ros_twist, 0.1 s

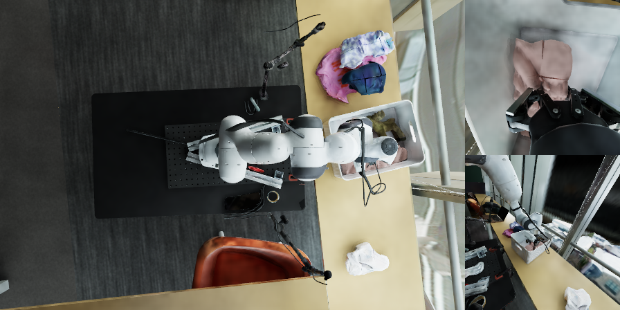R 604 9 65, 1 -1 -100, -30 95 -1, 53. Camera -11 -52 2008, 1 2 -100, 100 1 1

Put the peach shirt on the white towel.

twist: {linear: {x: 0.007, y: 0.009, z: 0.196}, angular: {x: 0.00, y: 0.00, z: 0.00}}
gripper: {position: 0.013}
